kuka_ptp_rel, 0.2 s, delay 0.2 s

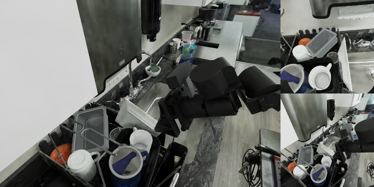R joints 27 120 130 -44 22 19, 519 202 435, 85 1 -52, -3 -100 -7, 52. Camera 420 497 784, 40 -68 -61, -87 -49 -2

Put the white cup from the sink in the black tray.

PTP_REL {A1 0.00, A2 -0.18, A3 -0.35, A4 0.16, A5 -0.01, A6 0.00}
GRIP(52.0)
